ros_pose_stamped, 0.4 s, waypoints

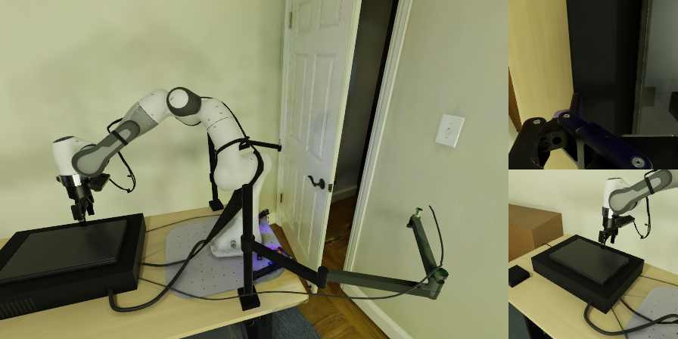R 170 622 112, -8 0 -100, -100 1 8, 83. Camera -830 206 740, 87 -26 -43, -28 -96 0
pose: {position: {x: 0.1701, y: 0.6220, z: 0.1122}, orientation: {x: 0.701, y: -0.711, z: -0.029, w: 0.031}}
gripper: {position: 0.0830}

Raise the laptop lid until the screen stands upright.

pose: {position: {x: 0.1451, y: 0.6314, z: 0.1304}, orientation: {x: 0.673, y: -0.678, z: -0.208, w: 0.209}}
gripper: {position: 0.0834}
